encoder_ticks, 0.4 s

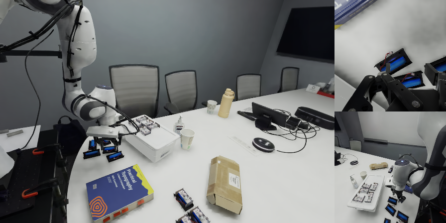R joints 12 37 0 -143 -13 180 -38, 402 111 79, -1 1 -100, -88 47 2, 66. Camera 293 -611 664, 47 76 -45, 87 -49 8
2181,2468,2046,416,1899,4101,1614,66

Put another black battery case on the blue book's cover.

2314,2440,2032,382,1895,4108,1647,66
